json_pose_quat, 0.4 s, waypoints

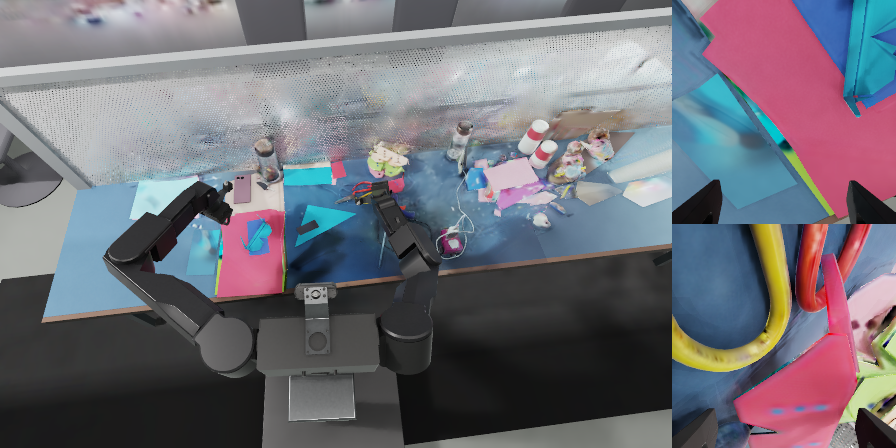R 679 -255 41, 74 -22 -64, 67 20 71, 68. L 500 366 178, 0 -1 -100, -51 -86 1, 64. Camera -165 -48 1314, 48 0 -88, -4 -100 -2
{"right": {"position": [0.679, -0.255, 0.041], "rotation": [0.385, 0.607, 0.670, 0.184], "gripper": 0.068}, "left": {"position": [0.500, 0.366, 0.178], "rotation": [0.005, 0.965, -0.262, -0.001], "gripper": 0.064}}

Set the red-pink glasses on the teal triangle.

{"right": {"rotation": [0.386, 0.607, 0.670, 0.183]}, "left": {"position": [0.501, 0.373, 0.183], "rotation": [-0.002, 0.966, -0.260, 0.003]}}
